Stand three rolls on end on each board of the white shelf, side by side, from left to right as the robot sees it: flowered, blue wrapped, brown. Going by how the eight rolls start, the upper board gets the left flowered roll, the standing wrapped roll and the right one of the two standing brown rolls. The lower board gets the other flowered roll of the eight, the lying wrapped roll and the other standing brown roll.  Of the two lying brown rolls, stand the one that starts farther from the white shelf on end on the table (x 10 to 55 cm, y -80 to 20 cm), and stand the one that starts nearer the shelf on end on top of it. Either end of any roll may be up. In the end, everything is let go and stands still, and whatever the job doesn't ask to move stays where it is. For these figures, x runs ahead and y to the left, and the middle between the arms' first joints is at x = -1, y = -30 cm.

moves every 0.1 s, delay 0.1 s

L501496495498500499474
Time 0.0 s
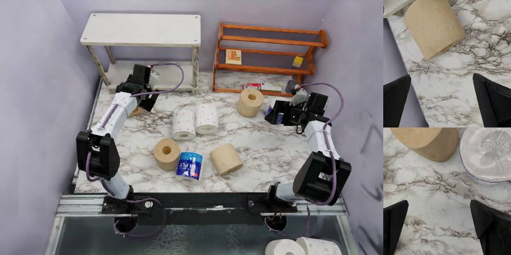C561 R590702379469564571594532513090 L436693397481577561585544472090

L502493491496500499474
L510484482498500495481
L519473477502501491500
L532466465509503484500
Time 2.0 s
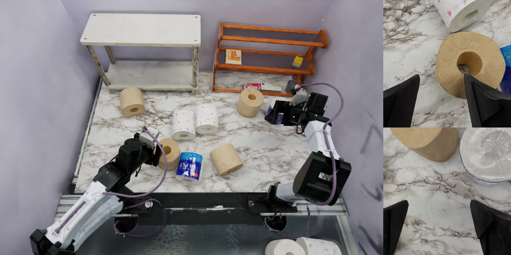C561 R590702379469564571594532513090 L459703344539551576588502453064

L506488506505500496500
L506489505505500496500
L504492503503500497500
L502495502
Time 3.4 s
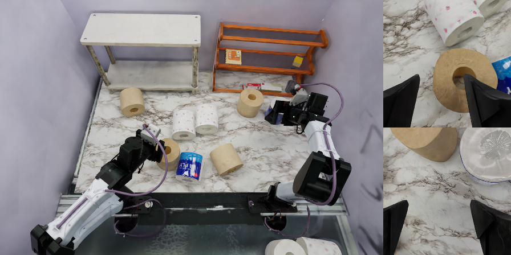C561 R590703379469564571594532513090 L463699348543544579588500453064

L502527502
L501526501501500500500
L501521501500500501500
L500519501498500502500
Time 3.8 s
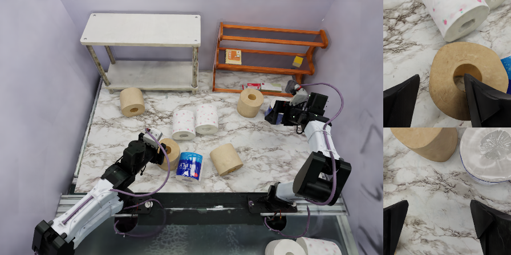C561 R590703379469564571594532513090 L463708348543544579588500452064

L499515500497500503500
L498514498497500503500
L497513497497500503500
L497512496497500503500
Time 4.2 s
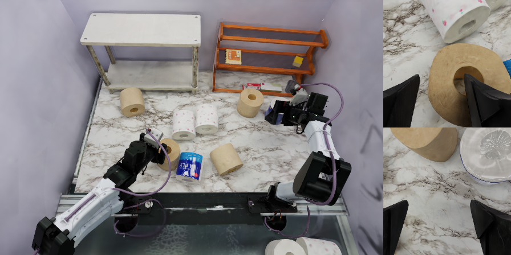C561 R590703379469564571594532513090 L464709349543543579588500452064

L497511496497500503460
L497511496497500503460
L497511496497500503460
L497512496497500503466
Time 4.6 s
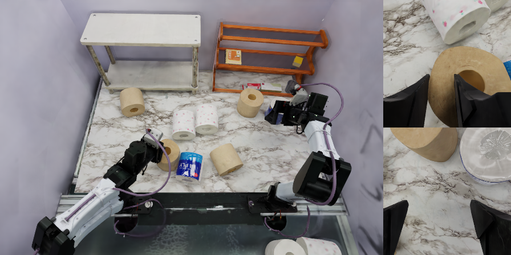C561 R590703379469564571594532513090 L464709349543542580588499453034

L497511495496501503467
L497511495496501503467
L498510495496501503490
L498505497497500503490
L499500498497500502490
L500487499
L502475500498501501490
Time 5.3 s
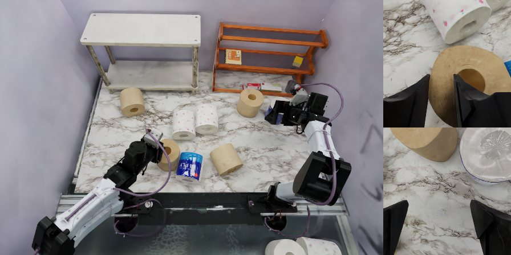C561 R590703379469564571594532513090 L464709349543543580588499453033

L501452501497501502490
L502430503497500502490
L502400511503499499490
L504376519512498495490
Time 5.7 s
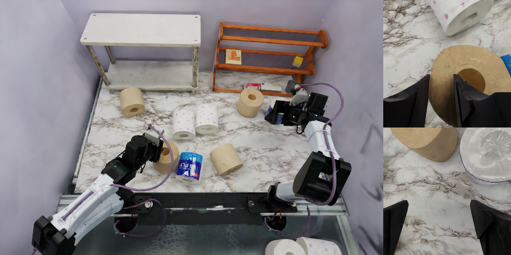C561 R590703379469564571594532513090 L463701347538555574588502453033

L504370538523494493490
L503375552529491493490
L498393574534486494490
L494404591538481494490
